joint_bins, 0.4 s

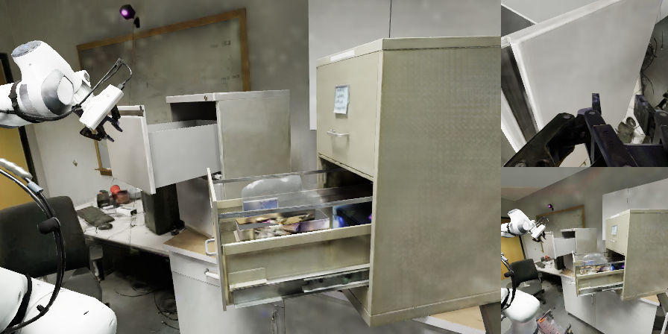R joints 9 -41 25 -123 8 132 -53, 387 332 567, 69 28 -66, -72 17 -68, 36. Camera -174 -568 662, 81 54 -24, 54 -84 -6

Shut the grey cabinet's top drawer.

124 141 125 132 126 136 123 111
